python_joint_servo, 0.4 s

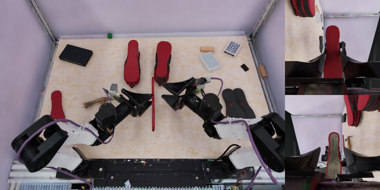R joints 32 78 16 61 -12 89, 277 -52 196, 72 70 -2, -2 -1 -100, 87. L joints -45 79 15 62 1 -89, 243 19 186, 70 -71 -4, 2 -4 100, 55. Camera -165 15 956, 49 3 -87, 1 -100 -3
right.servo_j([0.557, 1.362, 0.287, 1.072, -0.212, 1.560])
right.gripper.move(0.087)
left.servo_j([-0.779, 1.375, 0.262, 1.079, 0.012, -1.551])
left.gripper.move(0.055)

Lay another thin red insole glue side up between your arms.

right.servo_j([0.557, 1.361, 0.290, 1.079, -0.210, 1.561])
right.gripper.move(0.088)
left.servo_j([-0.781, 1.370, 0.277, 1.097, 0.001, -1.553])
left.gripper.move(0.030)
